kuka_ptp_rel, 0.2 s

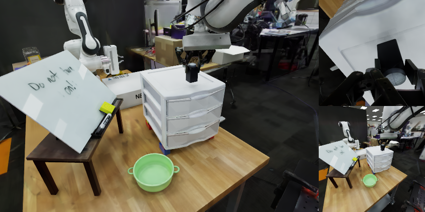R joints -1 -2 1 -121 -18 132 53, 595 -44 371, 25 -23 -94, 68 73 0, 44. Camera 204 510 594, 63 -60 -49, -70 -71 -4

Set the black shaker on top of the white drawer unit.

PTP_REL {A1 -0.08, A2 0.54, A3 -0.03, A4 -1.37, A5 -0.65, A6 2.04, A7 0.89}
GRIP(4.0)
